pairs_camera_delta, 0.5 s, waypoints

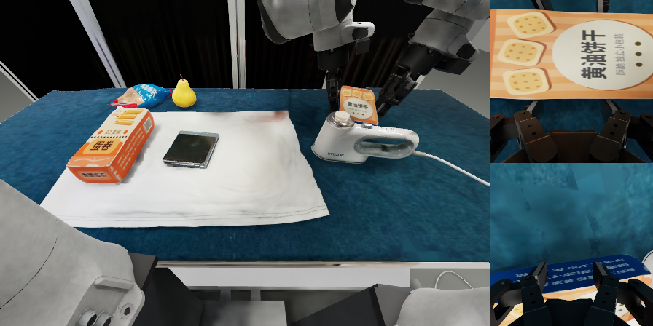R 384 -155 539, -31 75 59, -36 48 -80, 53. L 273 -184 572, 30 77 57, -36 64 -67, 67. Camera 331, 0 -70 -72

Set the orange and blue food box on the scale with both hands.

R: position x=-9 y=-58 z=-56 rotation rx=-0.1 ry=-0.3 rz=+0.5 grip=+1 | L: position x=+8 y=-52 z=-62 rotation rx=-0.5 ry=+0.6 rz=-0.6
